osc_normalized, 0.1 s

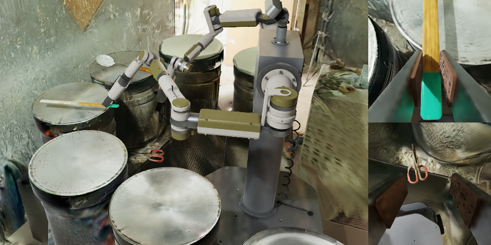R 543 -260 767, 28 -11 -95, -18 -98 6, 51. L 722 55 967, 60 0 -80, -4 -100 -3, 18. Camera 163 1613 1967, 11 -82 -56, -99 -13 0

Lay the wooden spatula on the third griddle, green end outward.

[0.011, 0.032, -0.162, 0.003, 0.012, 0.021, -0.24, 0.048, -0.091, -0.025, -0.016, 0.013, -0.052, 1.00]
